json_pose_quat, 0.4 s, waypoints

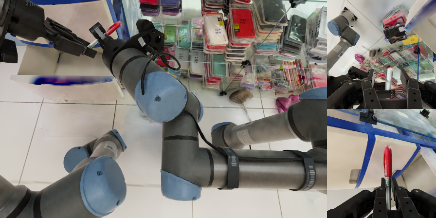R 313 143 581, 71 58 -38, -17 -39 -91, 13. L 285 178 572, 15 -59 -79, 72 61 -32, 50. Camera -4 -40 945, 33 1 -94, 6 -100 1
{"right": {"position": [0.313, 0.143, 0.581], "rotation": [0.476, -0.782, 0.283, -0.284], "gripper": 0.013}, "left": {"position": [0.285, 0.178, 0.572], "rotation": [0.189, 0.355, 0.878, -0.258], "gripper": 0.050}}

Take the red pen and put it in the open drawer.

{"right": {"position": [0.313, 0.144, 0.582], "rotation": [0.478, -0.784, 0.278, -0.282], "gripper": 0.000}, "left": {"rotation": [0.188, 0.356, 0.879, -0.254], "gripper": 0.010}}
